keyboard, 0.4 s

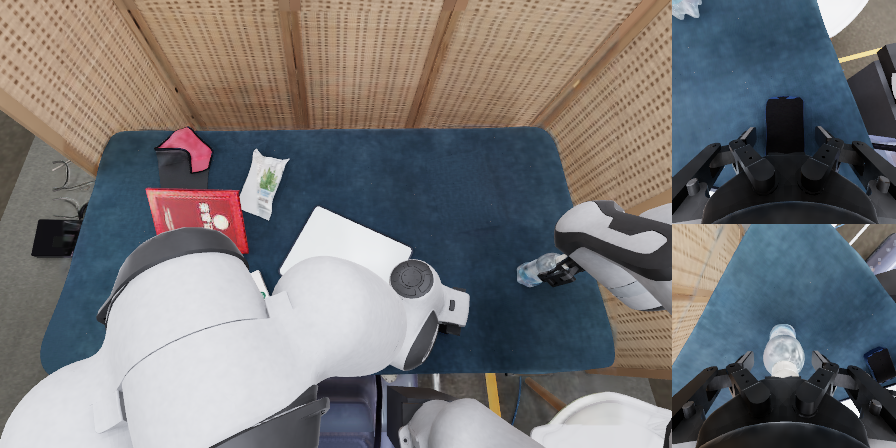R 504 731 190, -6 100 7, -76 0 -64, 85. L 233 835 84, 33 94 -9, -27 0 -96, 85. Camera 857, 0 93 37, 100 0 0

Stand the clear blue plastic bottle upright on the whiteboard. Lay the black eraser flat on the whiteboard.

R> r1 x40 L> x40
